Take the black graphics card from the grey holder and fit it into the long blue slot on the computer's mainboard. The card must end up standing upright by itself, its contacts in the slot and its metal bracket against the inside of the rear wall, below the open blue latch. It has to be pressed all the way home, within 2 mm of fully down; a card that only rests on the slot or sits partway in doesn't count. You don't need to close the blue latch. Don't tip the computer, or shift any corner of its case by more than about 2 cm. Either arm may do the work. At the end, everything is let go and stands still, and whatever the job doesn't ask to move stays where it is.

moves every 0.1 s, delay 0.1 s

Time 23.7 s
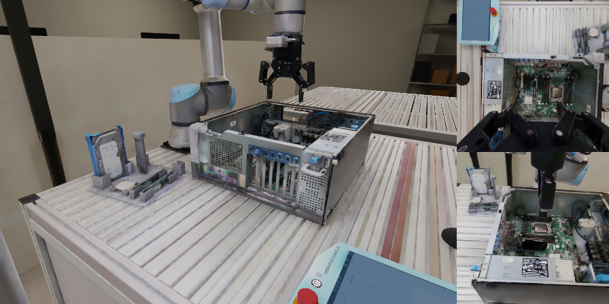C522 R540538438503600500418502558089

hold
hold
hold
hold
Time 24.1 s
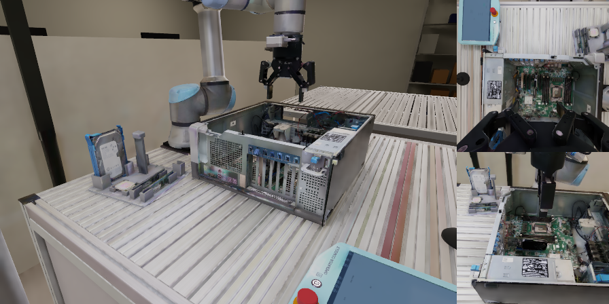C522 R540538438503600500418502558089

hold
hold
hold
hold
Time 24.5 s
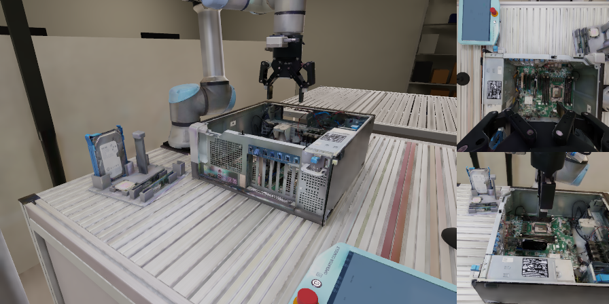C522 R540539438503600500418502558089

done
